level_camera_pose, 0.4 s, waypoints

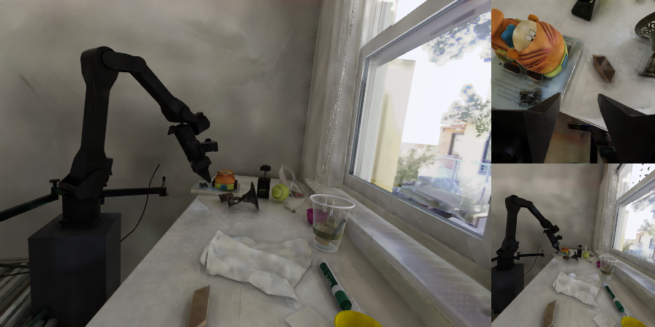R -122 178 831, 47 86 19, 31 4 -95, 47. Camera 248, 1 14 99, 100 -8 0
R470545458547586519531504405047

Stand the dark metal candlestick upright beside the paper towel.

R490543430566574509512501401047
